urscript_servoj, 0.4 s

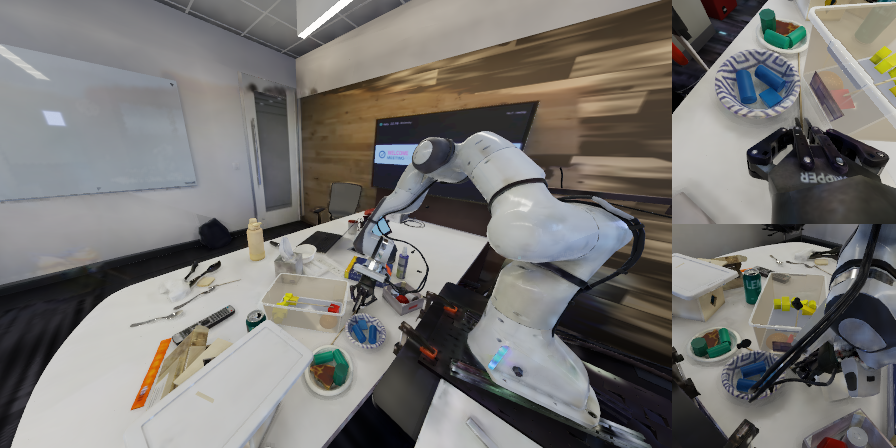R joints -36 56 18 -118 41 145 14, 446 -9 21, -5 67 -74, 98 17 9, 13. Camera 81 547 649, 63 -70 -34, -74 -68 3
servoj([-0.6293, 0.9750, 0.3130, -2.0682, 0.7106, 2.5385, 0.2511])
rq_move(218)

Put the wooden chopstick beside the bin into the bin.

servoj([-0.6408, 0.9939, 0.3270, -2.0579, 0.7136, 2.5511, 0.2451])
rq_move(217)
